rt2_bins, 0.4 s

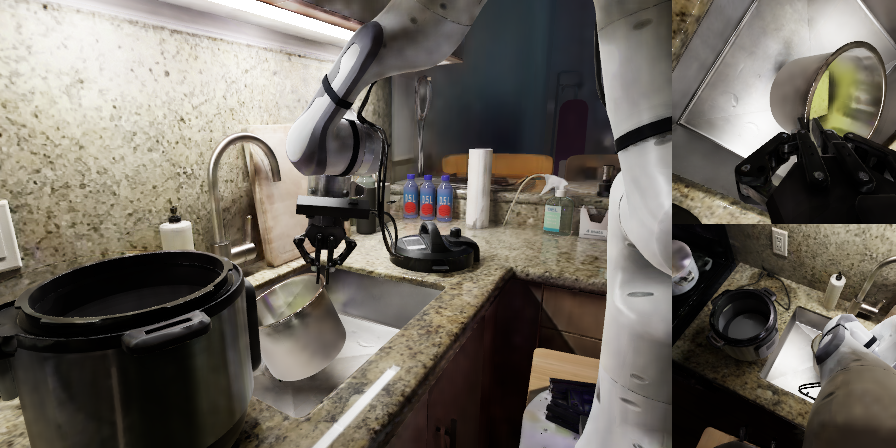R 527 -145 56, 7 10 -99, 85 52 11, 13. Camera 120 518 354, 47 -85 -23, -88 -48 -3

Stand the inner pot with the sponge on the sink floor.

0 119 121 112 143 108 127 255
